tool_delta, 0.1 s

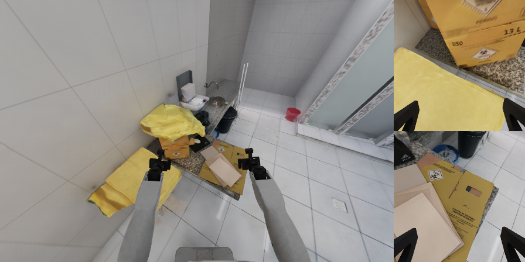R 341 717 452, 7 60 80, 99 -15 2, 89. L -246 722 448, -11 60 79, 98 18 0, 89. Base. Camera 1020, 0 70 72, 100 0 0

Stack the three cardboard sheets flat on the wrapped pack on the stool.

R500500500 L500500500500500500500 B507493503
